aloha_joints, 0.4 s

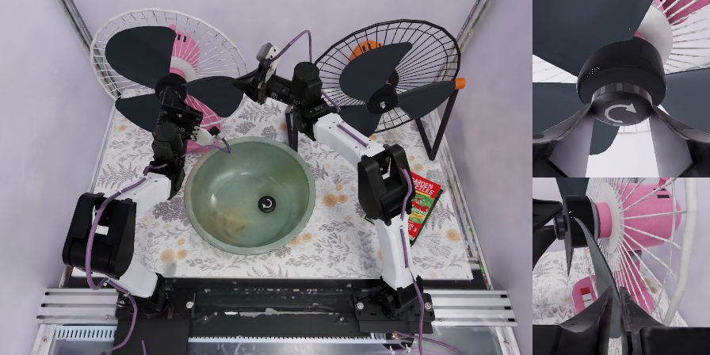R joints 29 126 105 28 -39 -3, 504 96 308, 37 92 11, 91 -38 14, 8. L joints -12 90 45 44 -12 112, 472 278 276, 100 0 -1, -1 40 -92, 52. Camera -171 11 966, 51 1 -86, 1 -100 -1
[-0.202, 1.569, 0.783, 0.761, -0.204, 1.956, 0.60, 0.510, 2.200, 1.838, 0.491, -0.680, -0.057, 0.09]

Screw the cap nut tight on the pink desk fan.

[-0.202, 1.569, 0.783, 0.761, -0.203, 1.956, 0.91, 0.516, 2.204, 1.840, 0.503, -0.677, -0.057, 0.00]
